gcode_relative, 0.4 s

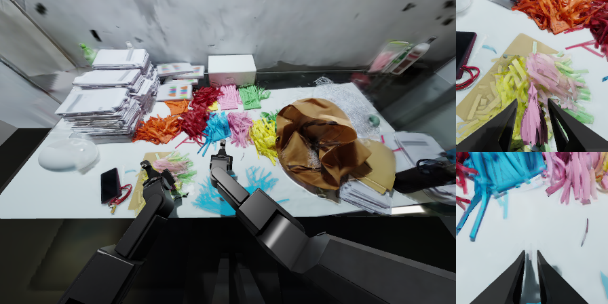R 514 55 27, 54 -4 -84, -8 -100 -1, 19. L 406 334 67, 53 38 -76, 58 -81 0, 54. Base. Camera 218 27 641, 49 0 -87, 0 -100 0

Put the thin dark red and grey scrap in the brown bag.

T1 G91 G1 X-4.2 Y-15.7 Z4.5 A-1.8 B1.8 C-0.8 S20.3
T2 G91 G1 X-1.1 Y-1.0 Z-2.6 A-0.3 B0.4 C0.2 S54.5
